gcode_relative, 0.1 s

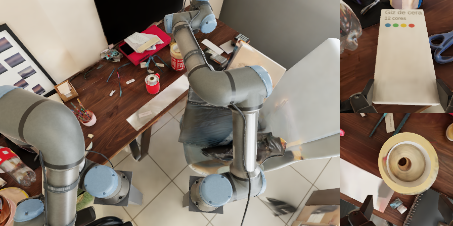R 783 -92 200, 3 12 -99, 97 -25 0, 87. L -45 496 47, 66 25 -71, 35 -94 0, 79. Camera -95 -39 1032, 46 2 -89, 7 -100 2

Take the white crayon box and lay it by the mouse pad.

T1 G91 G1 X23.7 Y-59.7 Z-29.2 A-2.9 B-0.3 C-5.9 S87.6
T2 G91 G1 X0.0 Y0.0 Z0.0 A0.0 B0.0 C0.0 S39.1
